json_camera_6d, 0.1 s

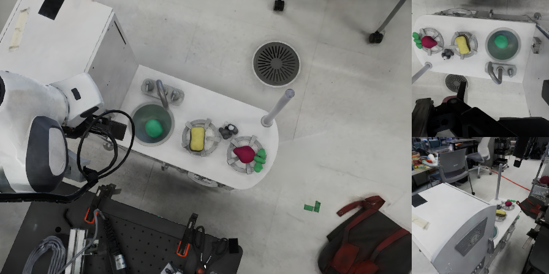R -224 -23 810, 18 9 98, -95 -25 20, 86. Camera 1302, 0 -17 -99
{"arm": {"position": [-0.224, -0.023, 0.810], "rotation": [-0.262, 0.964, -0.042, -0.947, -0.249, 0.201], "gripper": 0.086}}

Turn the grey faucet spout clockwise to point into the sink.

{"arm": {"position": [-0.198, -0.067, 0.890], "rotation": [-0.122, 0.989, -0.083, -0.984, -0.110, 0.142], "gripper": 0.086}}
